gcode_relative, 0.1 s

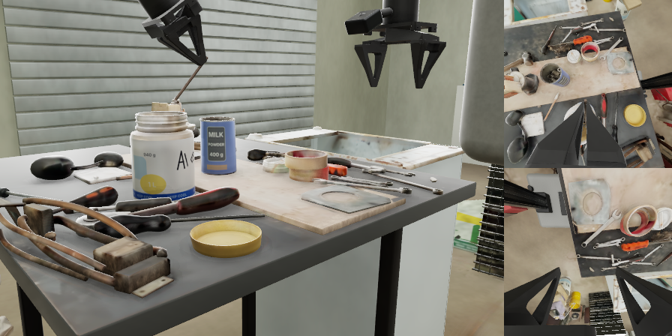R 298 -176 202, -1 0 -100, 100 2 -1, 89. L 469 108 240, -3 -59 -80, -100 6 0, 4. Camera -194 450 221, 81 -55 -22, -56 -83 0

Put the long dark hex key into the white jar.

T1 G91 G1 X0.0 Y0.0 Z0.0 A0.0 B0.0 C0.0 S88.4
T2 G91 G1 X1.7 Y2.7 Z-0.3 A-0.4 B0.0 C0.5 S0.0
